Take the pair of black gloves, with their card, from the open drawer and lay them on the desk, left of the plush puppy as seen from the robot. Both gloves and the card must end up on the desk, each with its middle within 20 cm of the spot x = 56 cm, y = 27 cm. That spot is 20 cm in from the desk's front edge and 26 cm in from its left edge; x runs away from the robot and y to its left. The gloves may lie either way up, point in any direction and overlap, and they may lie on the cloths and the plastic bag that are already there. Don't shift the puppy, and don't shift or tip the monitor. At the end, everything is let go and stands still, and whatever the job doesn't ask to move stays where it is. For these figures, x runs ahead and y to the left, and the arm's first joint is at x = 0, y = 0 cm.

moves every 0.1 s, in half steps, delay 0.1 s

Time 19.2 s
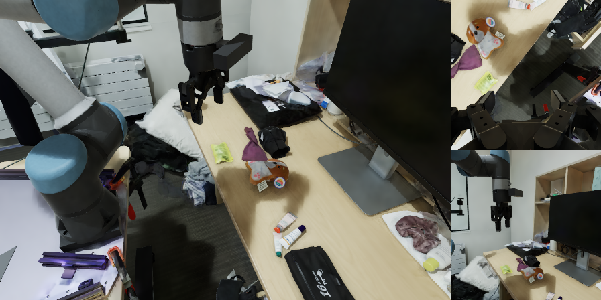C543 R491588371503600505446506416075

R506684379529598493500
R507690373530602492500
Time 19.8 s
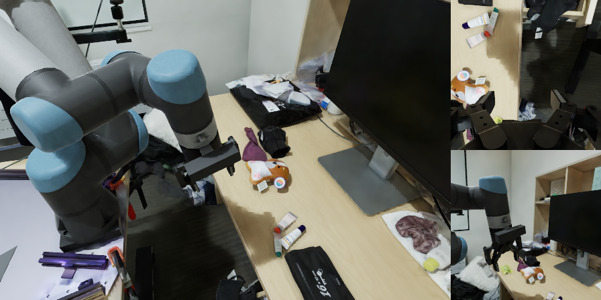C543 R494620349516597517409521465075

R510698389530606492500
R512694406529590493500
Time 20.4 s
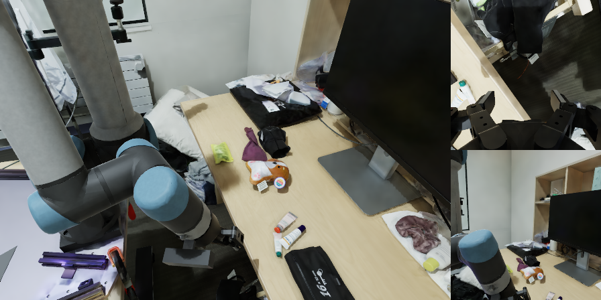C543 R497655329531593519406527521075

R521668473503508500500
R518640484
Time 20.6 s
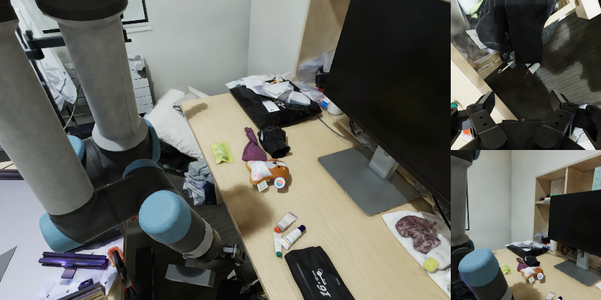C543 R499665326532593519407527525075

R516614491
R510578496
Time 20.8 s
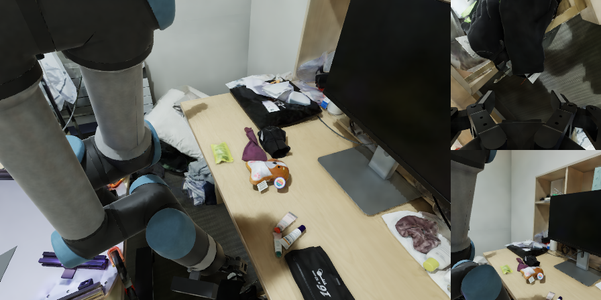C543 R500674325532593519407527526075

R506548500
R503528503
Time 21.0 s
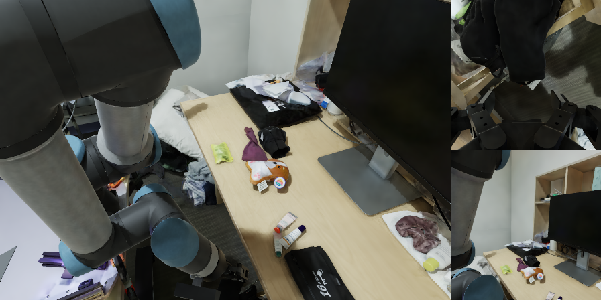C543 R501679324533593519407527526075

R498514504
R498508504
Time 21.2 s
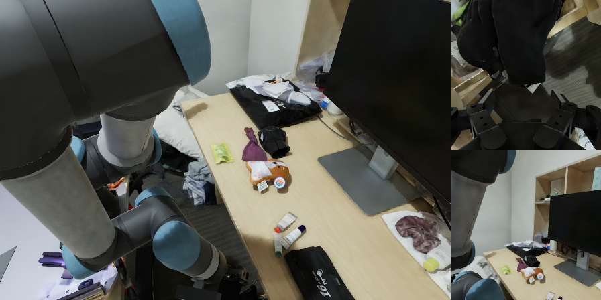C543 R501681324533593519407527526075

R498504504
R498502504
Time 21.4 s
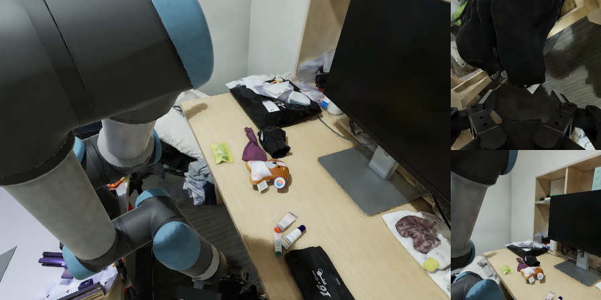C543 R501682324533593519407527526075

hold
hold
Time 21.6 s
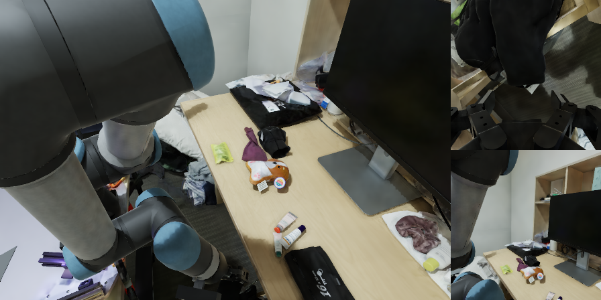C543 R501682324532593519407527526075

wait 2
R499514499
R497530497
R500548497
R504564496
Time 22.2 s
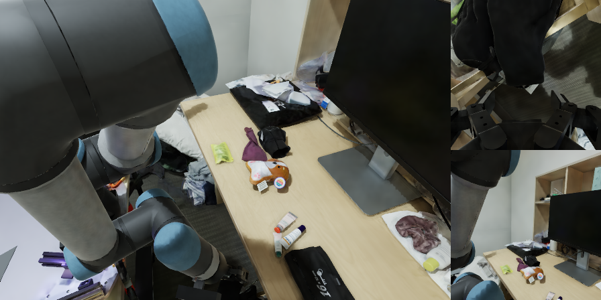C543 R501683325532593519407527526075

R509568498
R514570501
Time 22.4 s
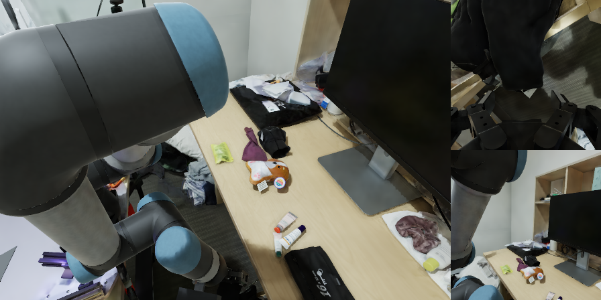C543 R501687324532593519407527526075

R515564505
R517560507
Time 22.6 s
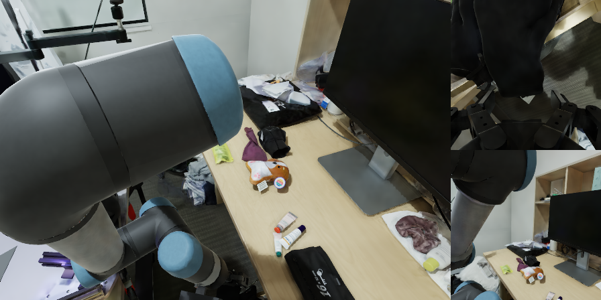C543 R502691324532593519407527526075

R514542506
R508528503
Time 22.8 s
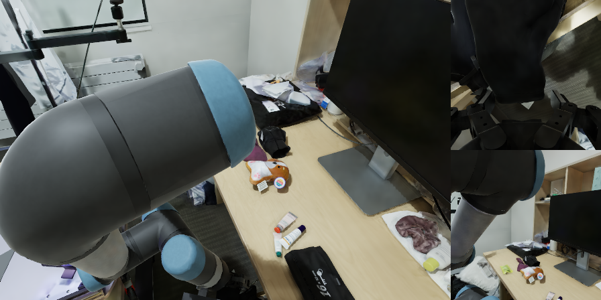C543 R503695325532593519407527526075

R506516500
R503508500
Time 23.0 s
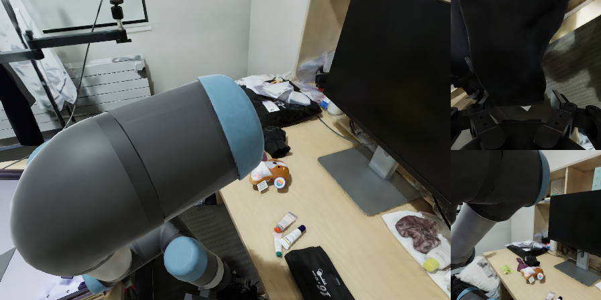C543 R503697325532593519407527526075

R501504499
hold
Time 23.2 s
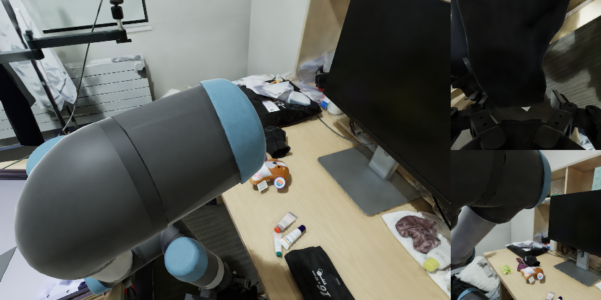C543 R504697325532593519407527526075

hold
hold
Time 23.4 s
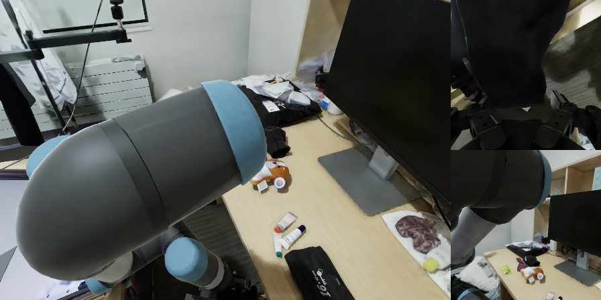C543 R504698325532593519407527526075

hold
hold
hold
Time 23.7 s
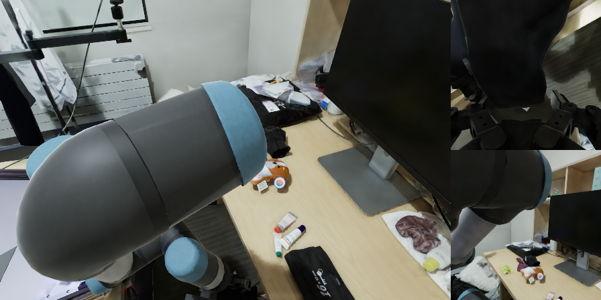C543 R504698325532593519407527526075

hold
R500500500500500500460
R500498500501500501460
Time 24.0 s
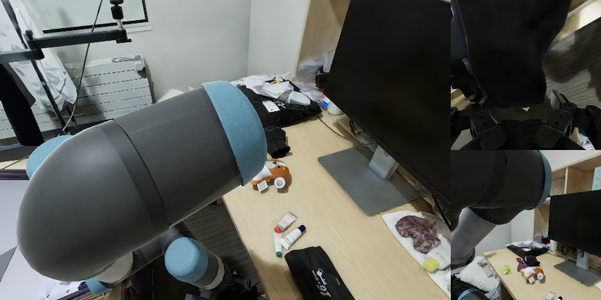C543 R504698325532593519407527526075

R500498500500500500460
hold
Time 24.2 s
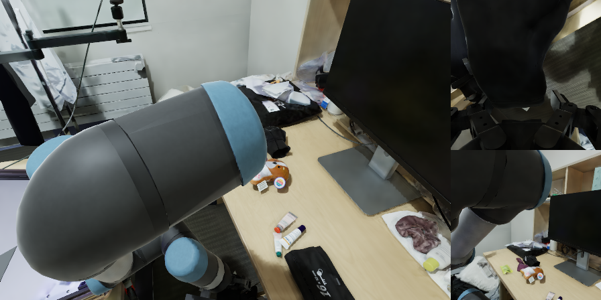C543 R504698325532593519407527526069

R500498500500500500460
R500498500500500500460
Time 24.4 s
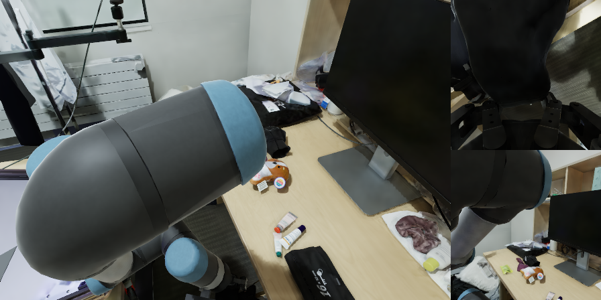C543 R504698325532593519407526526047

R494488508499500501460
R486478515497500506460
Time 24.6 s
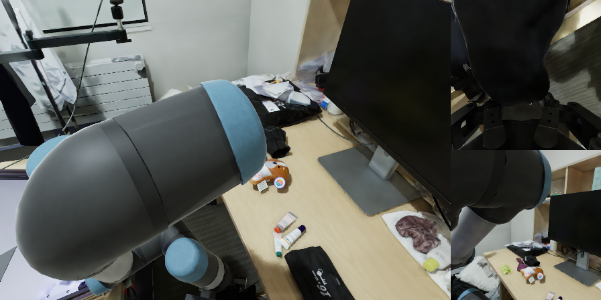C543 R504697325532593519407526526045

R473460530494500511460
R461444543491502517490
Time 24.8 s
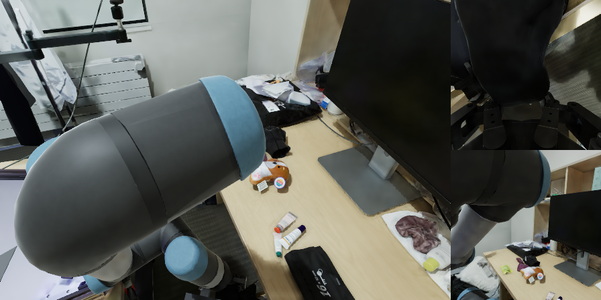C543 R503696326531593519407526526045

R445430547488502519490
R432420547488502522490
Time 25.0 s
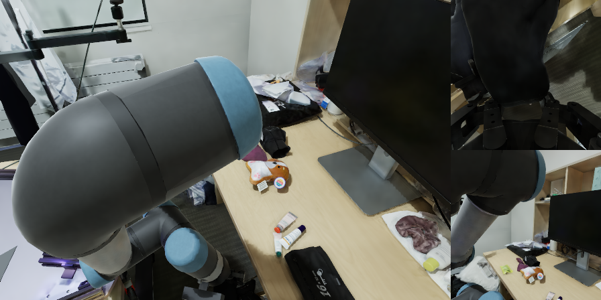C543 R501693328529594517406524526045

R412410537485500525490
R397402526484500528490
